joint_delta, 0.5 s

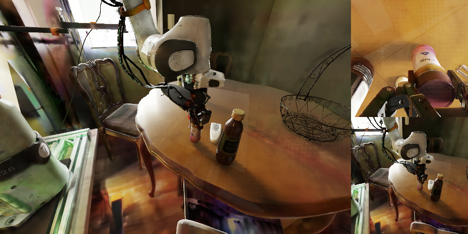R joints 5 14 1 -144 -2 167 0, 498 61 96, 14 2 -99, -14 99 0, 50. Camera 257 -315 414, 31 78 -55, 93 -36 1

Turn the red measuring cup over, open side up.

R503508497502498505507527
